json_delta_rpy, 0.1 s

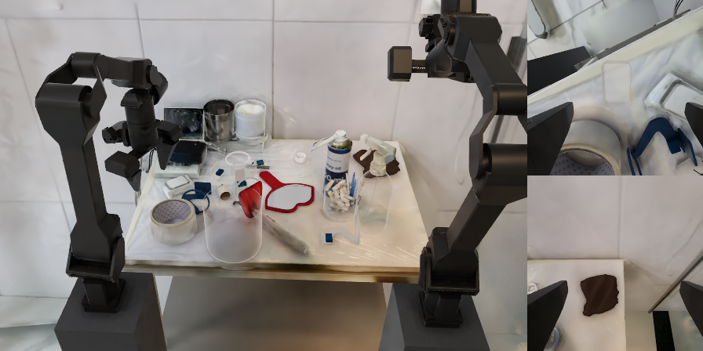R 358 -299 292, 77 1 -63, 1 -100 0, 86. L 279 274 77, -1 1 -100, 90 -43 -1, 86. Camera -610 -26 741, 80 5 -59, 6 -100 0

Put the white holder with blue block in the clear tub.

{"left": {"position": {"x": 1.1, "y": -1.4, "z": -6.8}, "grip": 0.94}}
